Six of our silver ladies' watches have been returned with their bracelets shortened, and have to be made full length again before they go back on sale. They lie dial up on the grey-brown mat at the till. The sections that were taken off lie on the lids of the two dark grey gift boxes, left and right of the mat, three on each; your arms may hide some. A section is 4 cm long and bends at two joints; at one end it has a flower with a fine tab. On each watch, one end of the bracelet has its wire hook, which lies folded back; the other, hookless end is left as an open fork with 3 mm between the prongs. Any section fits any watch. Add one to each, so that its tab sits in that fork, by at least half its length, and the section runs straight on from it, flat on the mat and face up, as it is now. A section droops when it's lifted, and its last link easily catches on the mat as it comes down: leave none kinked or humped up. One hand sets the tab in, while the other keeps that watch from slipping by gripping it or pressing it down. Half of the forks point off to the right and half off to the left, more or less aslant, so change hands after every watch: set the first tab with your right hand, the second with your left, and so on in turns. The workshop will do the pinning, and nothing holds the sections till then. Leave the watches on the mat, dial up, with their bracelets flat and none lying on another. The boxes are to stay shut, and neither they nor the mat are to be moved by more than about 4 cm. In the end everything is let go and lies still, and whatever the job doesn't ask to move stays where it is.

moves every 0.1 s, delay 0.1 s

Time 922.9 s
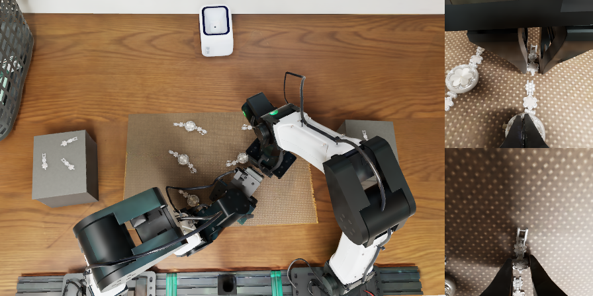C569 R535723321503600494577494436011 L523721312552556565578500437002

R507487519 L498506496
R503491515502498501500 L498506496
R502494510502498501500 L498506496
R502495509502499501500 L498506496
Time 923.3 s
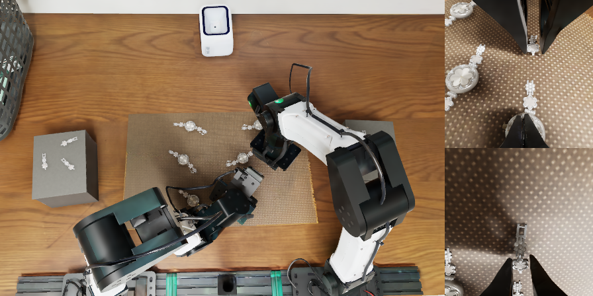C569 R537722324504600492577492437011 L523721312552556565578500437002

R502494508503499501500 L498506496
R502494509503499501500 L498506496
R502494508 L498506496
R501495506 L498506496
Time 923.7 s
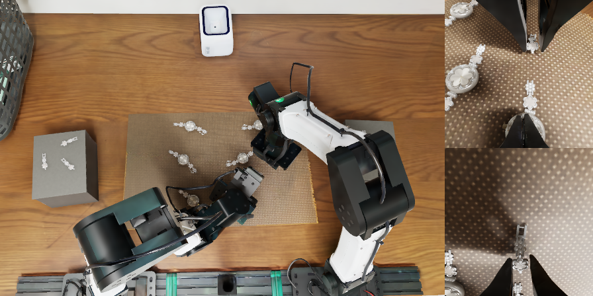C569 R537721326503600492578493437011 L523721312552556565578500437002

R500496503 L498506496
R500497502 L498506496
R500497502 L498506496498501502500
R500497501 L498506496
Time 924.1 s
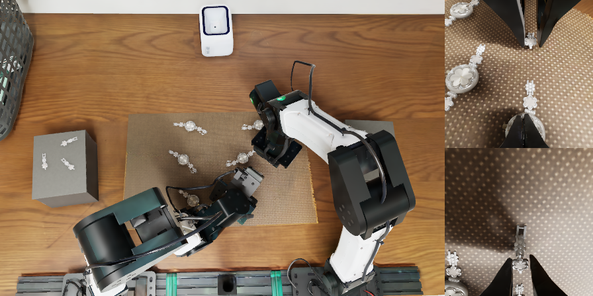C569 R537721326503600493578493438011 L523721312552556565578500437002

R500497501 L498506496
R500497501 L498506496
R499497501 L498506496
R499498501 L498506496
L498506496
L498506496
L498506496
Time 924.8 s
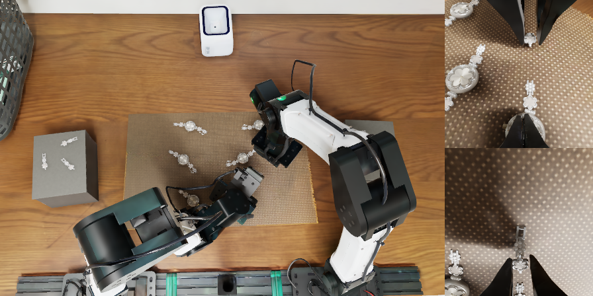C569 R537720326503600493578494438011 L523721312552556565578500437002

R498502497 L498506496
R496506495501500501500 L498506496
R494506492 L498506496
R494507486500501500500 L498506496
R495509483 L498506496
R494508483499501500500 L498506496
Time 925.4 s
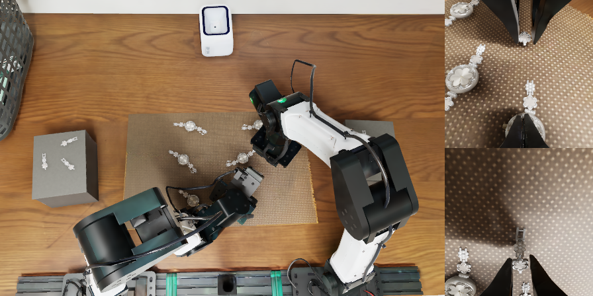C569 R536720327501600497578497438011 L523721312552556565578500437002

R495508484 L498506496498501502500
R495508483 L498506496
R496508485 L498506496
R498508487 L498506496
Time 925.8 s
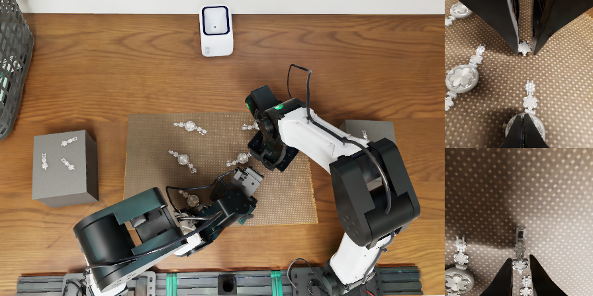C569 R534721325501600498578498438011 L523721312552556565578500437002

R499507489 L498506496
R500507490 L498506496
R500507490 L498506496
R500506492 L498506496
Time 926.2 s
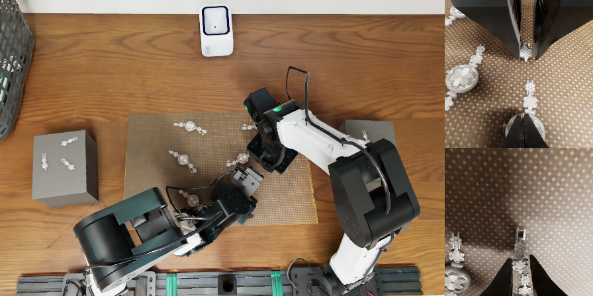C569 R534721323501600498578498437011 L523721312552556565578500437002

R500504494 L498506496
R500502497 L498506496
R499501499 L498506496
L498506496
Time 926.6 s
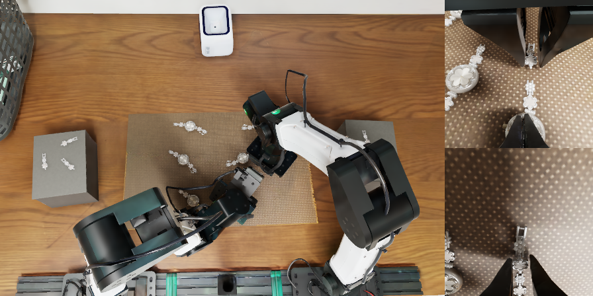C569 R534722322502600497577497437011 L523721312552555565578500437002

L498506496498501502500
L498506496498501502500
L498506496498501502500
L498506496
L498506496
R498502497 L498506496
R496503495 L498506496
R494504493 L498506496
R496503495 L498506496
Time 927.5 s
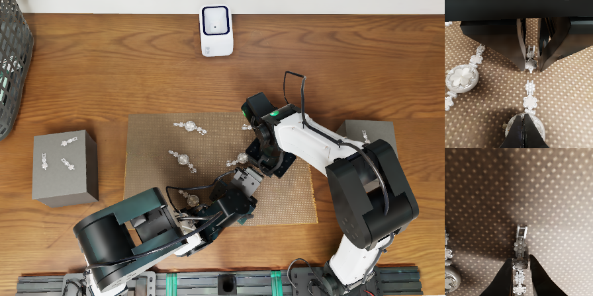C569 R533723321502600496578496437011 L523721312552556565578499437002

R498502498 L498506496
R500501499 L498506496
L499505496
L498506496
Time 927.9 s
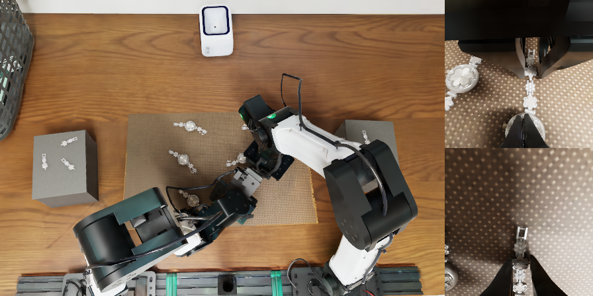C569 R533723320502600496578496437011 L523721312552556565578499437002

L498506496
L498506496
L498506496
L498506496
L498506496
L498506496
R502499503 L498506496
R505498505 L498506496
R508496508 L498506496
R509494511499500500500 L498506496
R510493514 L498506496
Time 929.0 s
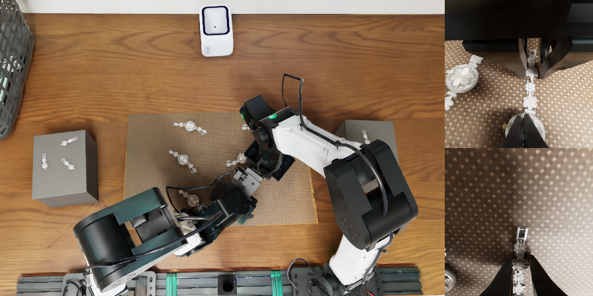C569 R533723320502600496577496436011 L523721312552556565578499437002

R506492516 L498506496
R505493515500498500500 L499505496
R505494514 L498506496
R506495514499498499500 L498506496
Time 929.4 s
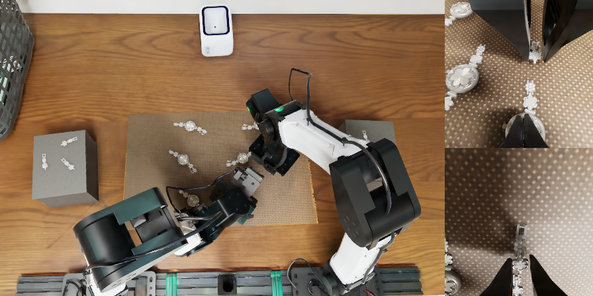C569 R536721323502600495576496436011 L523721312552555565578499437002

R506497514 L498506496
R505499511 L498506496
R503500509 L498506496498502502500
R503501507 L499506496498502502500
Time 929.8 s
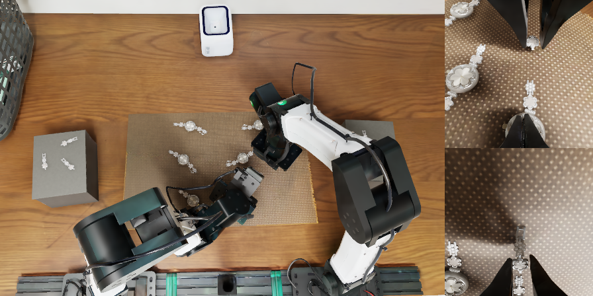C569 R537720325502600495577496436011 L523721312552555565578500437002

R502501507 L498506496
R502501507 L498506496
R502501507 L498506496
R503501506 L498506496
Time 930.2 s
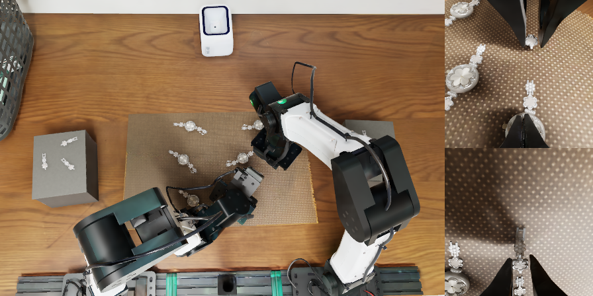C569 R537720325502600495577495436011 L523721312552555565578500437002

R502501504 L499506496
R501500502 L498506496
L498505496
L498506496
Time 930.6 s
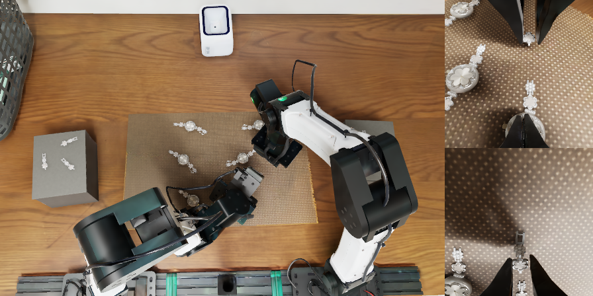C569 R537720326502600494578495437011 L523721312552555565578500437002

L499506496
R499503498 L498506496
R497506495 L498506496
R495507492501500500500 L499506496
R494507489 L498506496
R495507486500501500500 L498505496
R494505486 L498506496
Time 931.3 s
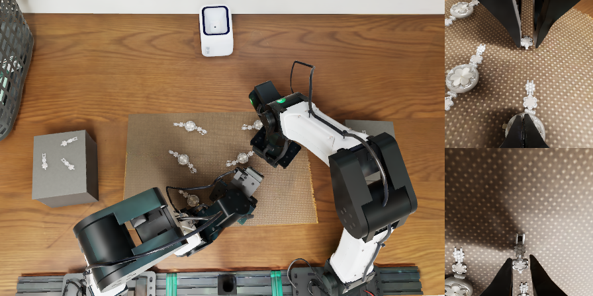C569 R536721326502600495578496438011 L523721312552555565578500437002

R494505485501501500500 L498506496
R493505485501501501500 L498506496
R496502488 L498506496
R498499491 L498506496
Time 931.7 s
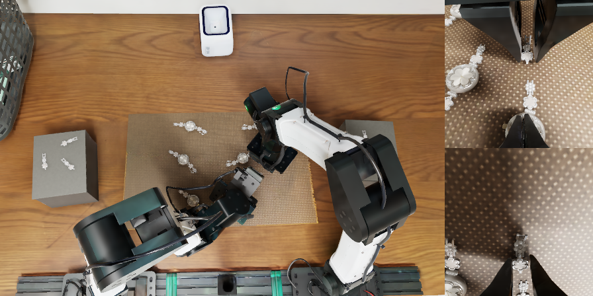C569 R535723324502600496579496438011 L523721312552555565578500437002

R498497494 L498506496
R497496494 L498506496
R497496494 L498506496
R497496494 L498506496
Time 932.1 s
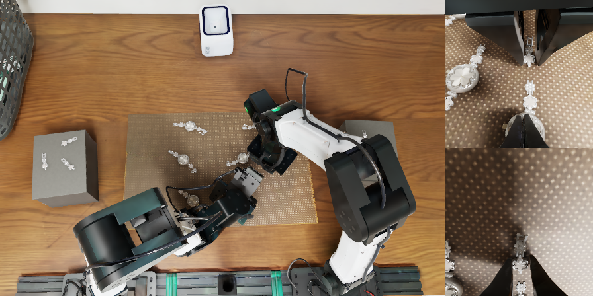C569 R535723323502600495578496438011 L523721312552555565578500437002

R498496496 L498506496
R499498498 L499506496
L498506496
L498506496
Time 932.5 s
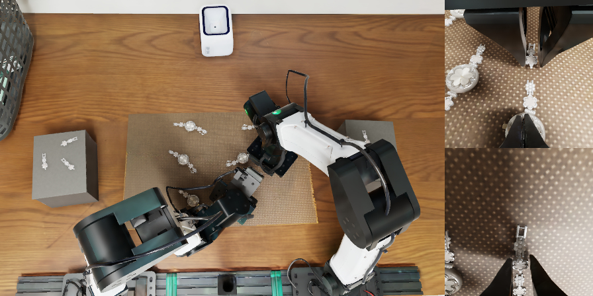C569 R534722322501600497577497437011 L523721312552555565578500437002

L498506496
L498506496
L498506496
L498506496
L498506496
L499506496
R497501498 L499506496
R495502496 L498506496
R494502494 L498506496
R496501496 L498506496
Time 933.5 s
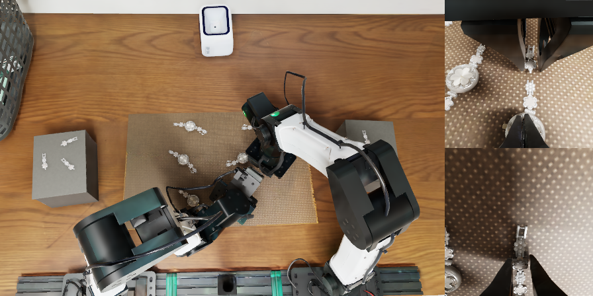C569 R533723321501600497578497437011 L523721312552555565578500437002

R498501498 L498506496
R500501500 L498506496
L498506496
L498506496
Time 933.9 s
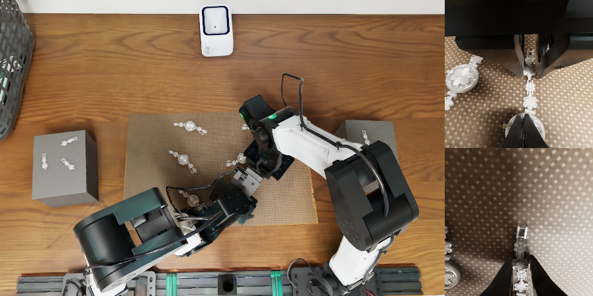C569 R532723320501600497578497437011 L523721312552555565578499437002

L498506496
L498506496
L498506496
L498506496
L498506496
L498505496
R501501499 L498506496
L499506496
L499506496
L498506496
L498506496
L498506496
L498506496
L499506496
L499506496
L498506496
R500501499 L498506496
R500502499 L498506496
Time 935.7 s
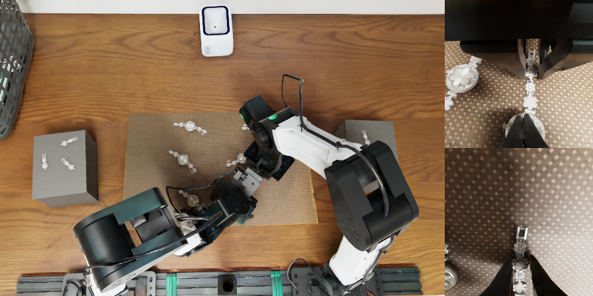C569 R532723320501600497578497437011 L523721312552555565578499437002

R500502499 L498506496
R499502500501500500500 L498506496
L499505496
L499506496
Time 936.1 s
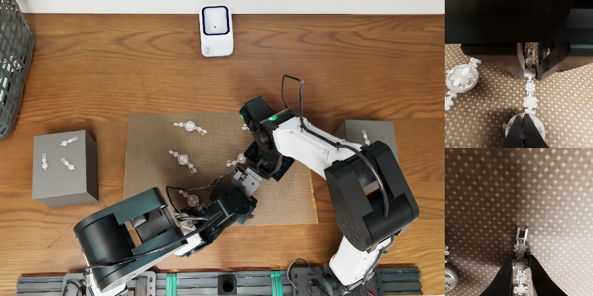C569 R532724320501600498577498437011 L523721312552555565578499437002

L498506496
L498506496
L499506496
L498506496
L498506496
L498506496
L498506496
R500500500500500500533 L499506496
R501500500500500500533 L498506496
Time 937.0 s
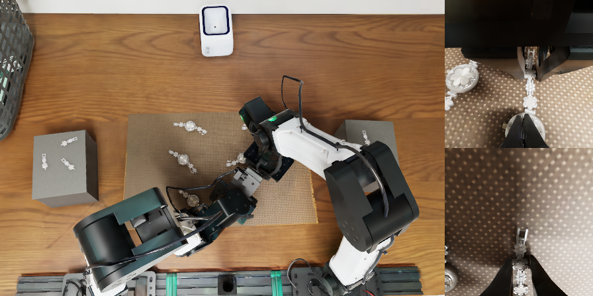C569 R532724320501600498577498437019 L523721312552555565578499437002

R499498501500500500517 L500503497
R500496501 L501500499
R500493501 L502497500
R500490503 L503494501
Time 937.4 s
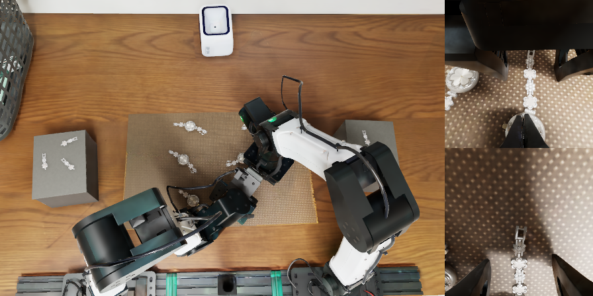C569 R532724320501600498578498437043 L523721312552556564578500437002

R500484505 L505487504
R499479508 L507481506
R497481511503501502500 L508481506
R497486511503500502500 L510482506502502496500
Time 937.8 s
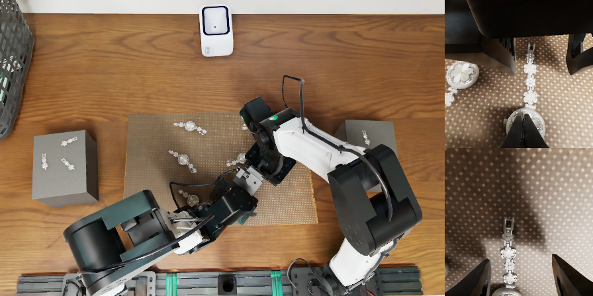C569 R533721318502600496578496437043 L523721311549561562578502437002

R498491509 L510482507503501495500
R499493508 L510482507503501495500
R498493509 L509483507503501496500
R498493508 L509483507503501496500
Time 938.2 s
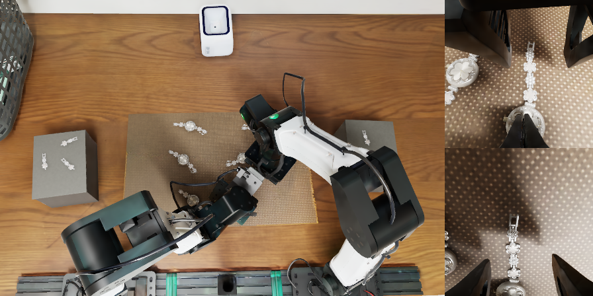C569 R533720319502600497578497437043 L523721311549562562578502437002

R498495506 L509484507503501496500
R500497503 L509484507503501496500
R501499502 L507484507503500496500
R501499502 L505487507503500496500
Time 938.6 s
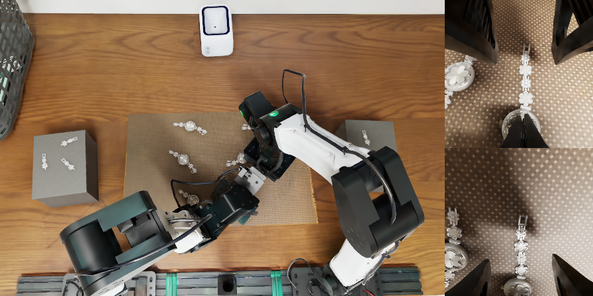C569 R532718320501600498578498437043 L524720311551561561576501436002

L502493505
L501497503
L501498501
L501498501
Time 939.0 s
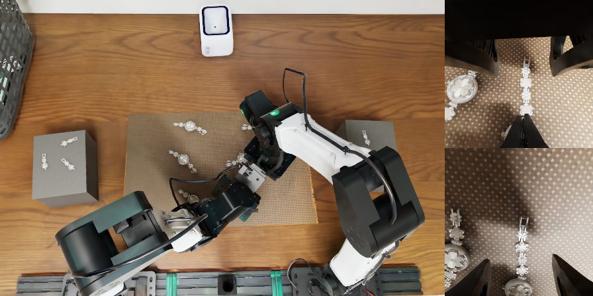C569 R532718321501600498578498437043 L524718312552559562576500436002

hold
hold
hold
hold
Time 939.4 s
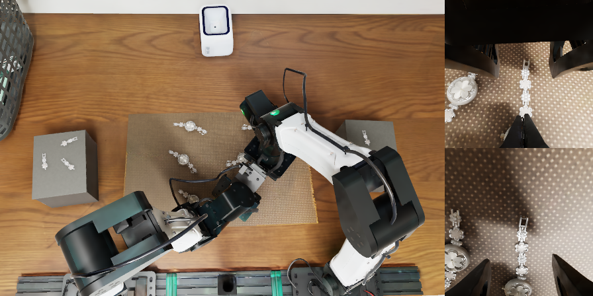C569 R532718321501600498578498437043 L525717312552559562576500436002

hold
R501498501 L497487498
R502495503 L493475495
R503492505501498500500 L482470496499498501500
R503491505501495500500 L471474499497497502500
R503490505501492500500 L463482500495496504500
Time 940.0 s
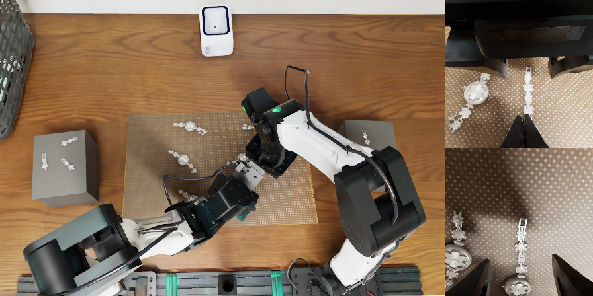C569 R533717322501600498578498438043 L521709312551559562577500436002

R502492504502493500500 L473493498496498503500
R501492504503490500463 L472498495493498505521
R500491503503487499463 L463504493489497509521
R500489503503484498485 L458496497488495509510
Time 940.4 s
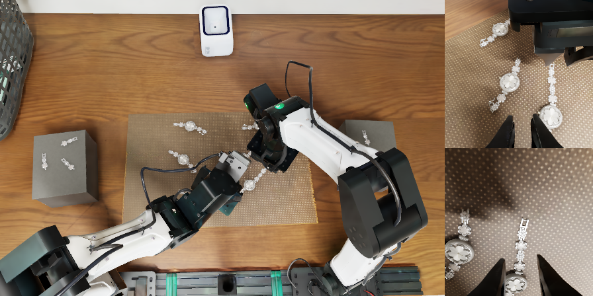C569 R533714322501600498583498444013 L510704312545565561581501441017

R500491503503487498500 L476490500493497504500
R496493500505486497500 L479487502494497502500
R493495497506485497500 L472489500491496504500
R491495494506483496500 L464487500489494506500
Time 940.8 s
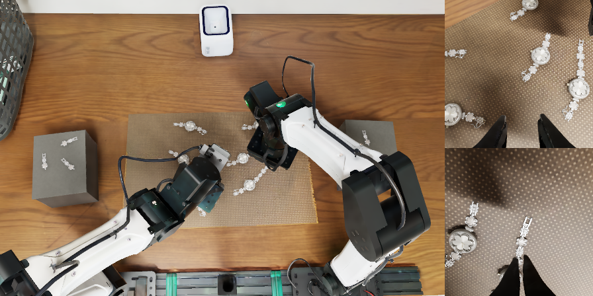C569 R533712323501600501589500455003 L498701312535574557584501446022

R494499494504486496500 L479488501493496503500
R494502492504486495500 L479489501494497502500
R493504490505485495500 L471492499490496504500
R490503487506483495500 L463490500489494505500
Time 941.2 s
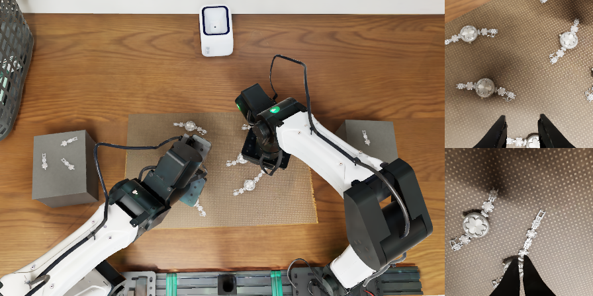C569 R529710322501600506595501468003 L487697312526582551588501453022

R495503488504488495500 L478490501493497502500
R495504489505488495500 L478492500493497502500
R494505489506487496500 L471495498490496503500
R491504486507484496500 L463494500489494504500
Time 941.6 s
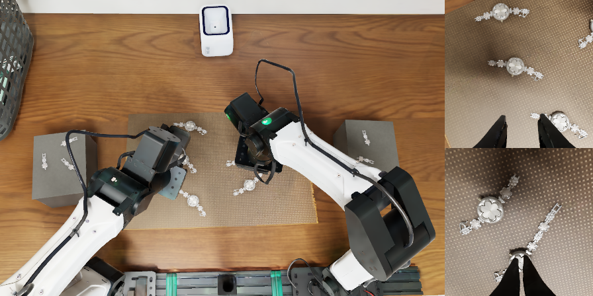C569 R524709320501599513599502483003 L474693312517588544592501462022

R496504489505488495500 L477496501492497503500
R496504489506488495500 L477498500491497502500
R495505489507487496500 L471501498488495503500
R492505487508485496500 L463500499487493504500
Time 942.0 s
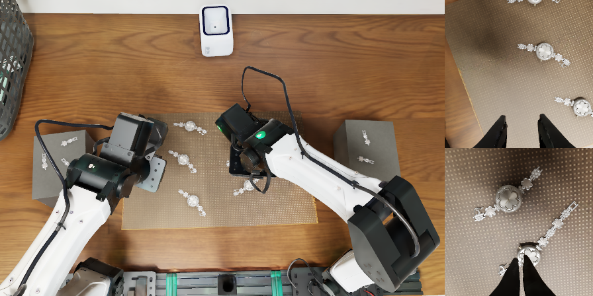C569 R521708317499598518600502495003 L465690313512592538595501469022

R491504487509484496500 L462498501487493503500
R491505487509484496500 L462498501487493502500
R492506486509484496500 L463499501487493502500
R492506487510484497500 L463500500487493501500
